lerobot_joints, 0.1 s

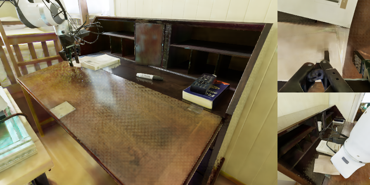R joints 20 16 5 -144 -20 166 -64, 430 221 10, 12 1 -99, -94 -33 -12, 42. Camera 60 -659 287, 64 60 -48, 69 -72 1
{"j1.pos": 20.3, "j2.pos": 15.7, "j3.pos": 4.8, "j4.pos": -144.5, "j5.pos": -20.1, "j6.pos": 166.0, "j7.pos": -64.4, "grip.pos": 50}

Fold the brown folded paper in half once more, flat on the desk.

{"j1.pos": 21.2, "j2.pos": 16.6, "j3.pos": 3.6, "j4.pos": -144.0, "j5.pos": -21.1, "j6.pos": 166.5, "j7.pos": -62.3, "grip.pos": 50}
